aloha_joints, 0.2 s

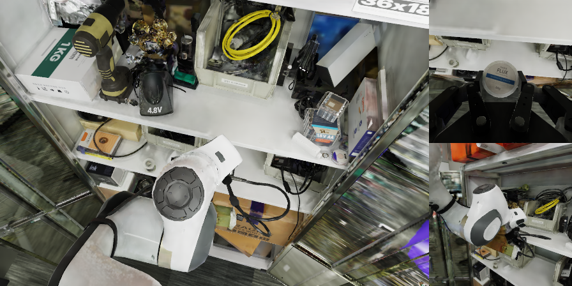R joints 2 0 -3 -141 2 178 -4, 621 -15 298, 59 1 -81, 0 -100 -1, 56. Camera 272 -87 946, 53 8 -84, 17 -99 1
[0.037, 0.008, -0.060, -2.454, 0.038, 3.110, -0.064, 0.64]

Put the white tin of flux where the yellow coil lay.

[-0.003, -0.127, -0.078, -2.396, -0.044, 2.916, 0.001, 0.19]
